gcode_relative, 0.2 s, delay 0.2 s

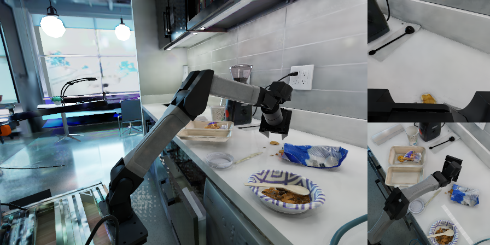R 619 -91 33, 79 23 -57, 28 -96 0, 51. Camera -103 -444 283, 58 78 -23, 80 -60 -4

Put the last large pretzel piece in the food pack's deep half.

G91 G1 X0.5 Y-0.2 Z0.8 A0.2 B-0.1 C-0.2 S50.8
